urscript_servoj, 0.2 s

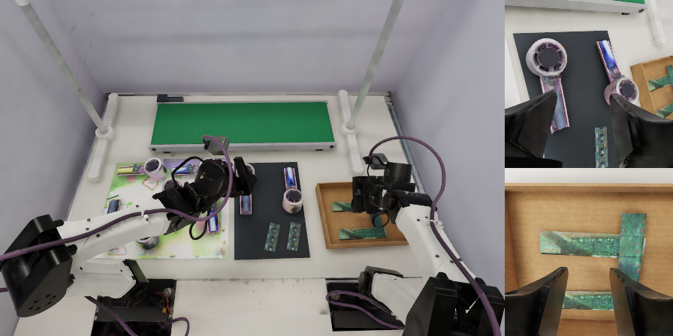R joints -8 62 35 -30 -8 -9, 247 -321 70, 55 5 -83, 8 -100 -1, 44. L joints -49 74 41 7 -17 -40, 280 30 149, 78 -46 -43, -23 -84 48, 57. Camera -113 9 851, 52 0 -86, 2 -100 2
servoj([-0.1449, 1.0833, 0.6157, -0.5218, -0.1346, -0.1640]) # right
rq_move(124) # right
servoj([-0.8621, 1.2999, 0.7118, 0.1259, -0.2882, -0.7019]) # left
rq_move(87) # left

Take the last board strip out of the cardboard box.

servoj([-0.2515, 1.1334, 0.6465, -0.5815, -0.2021, -0.2957]) # right
rq_move(126) # right
servoj([-0.8788, 1.2528, 0.6812, 0.1711, -0.2826, -0.7780]) # left
rq_move(88) # left
